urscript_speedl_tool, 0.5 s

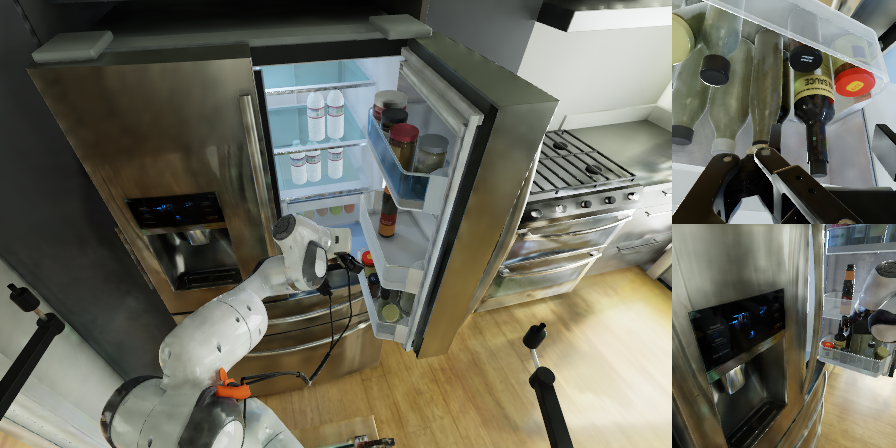R 56 798 696, 53 76 37, -59 1 81, 68. Camera 1097, 0 68 73, 100 0 0

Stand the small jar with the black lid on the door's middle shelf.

speedl(in_tool([0.020, 0.023, 0.074, 0.15, 0.00, 0.18]), a=5)
rq_move(54)
